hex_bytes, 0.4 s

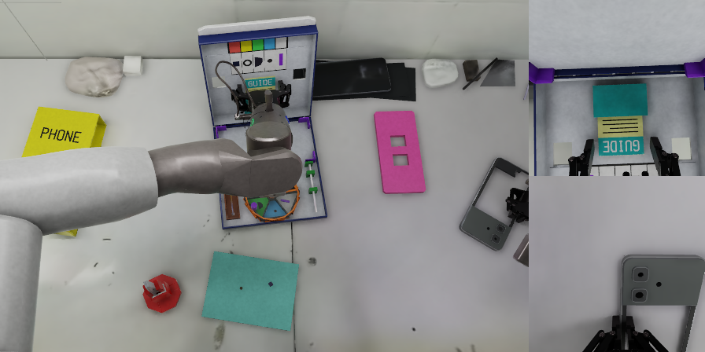R 476 855 233, 0 100 0, -84 0 55, 6. L -2 767 450, -9 63 77, -99 0 -11, 67. Camera 863, 1 94 34, 100 -1 0

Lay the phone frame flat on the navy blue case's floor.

8087FE7777FE7FE800FFF7F38455B5800801801066
